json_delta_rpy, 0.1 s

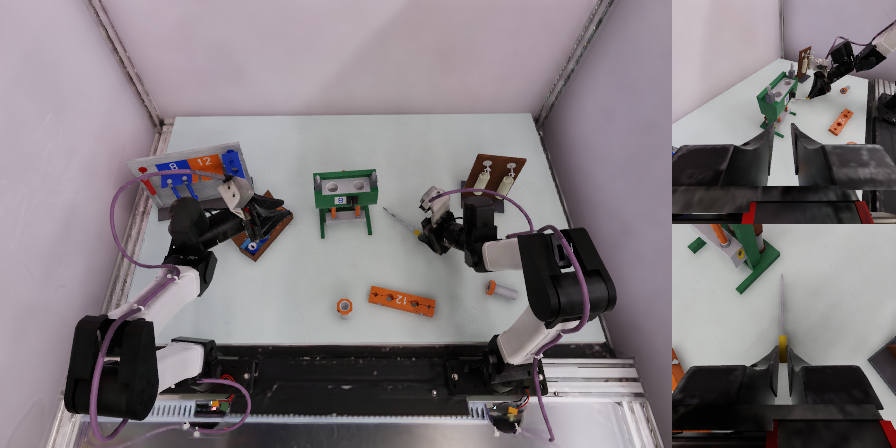R 341 -185 30, 59 59 -55, 73 -68 4, 11. L 300 143 221, 53 -85 0, -85 -53 0, 25. Camera -179 16 960, 51 2 -86, 1 -100 -1

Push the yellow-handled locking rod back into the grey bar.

{"right": {"position": {"x": 3.2, "y": -1.9, "z": 0.7}, "rotation": {"roll": -1.1, "pitch": -2.7, "yaw": 2.8}, "grip": 0.00}}
